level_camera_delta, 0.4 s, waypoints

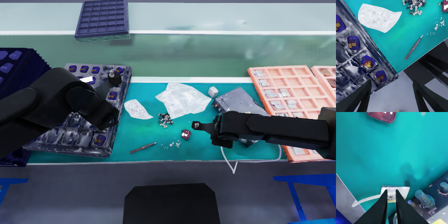R 193 548 210, 6 98 19, 22 -20 95, 13. L -183 401 215, 10 98 14, 79 0 -61, 63. Base. Camera 603, 0 87 50, 100 -1 0

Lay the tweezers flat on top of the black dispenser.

R449497492496488501499 L500500500500500500499 B500500500
